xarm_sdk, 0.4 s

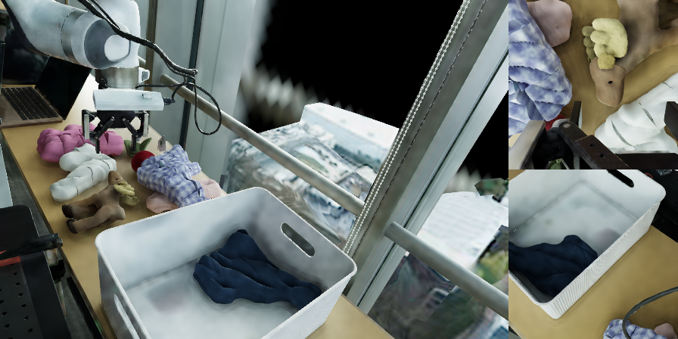R 513 313 136, 0 0 -100, -100 9 0, 79. Camera 293 -411 554, 61 63 -48, 78 -58 22
arm.set_servo_cartesian([512.7, 313.3, 135.9, 180.0, -0.1, -95.3])
arm.set_gripper_position(757)

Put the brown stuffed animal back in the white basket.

arm.set_servo_cartesian([517.1, 315.2, 101.0, 179.7, 0.0, -93.7])
arm.set_gripper_position(636)
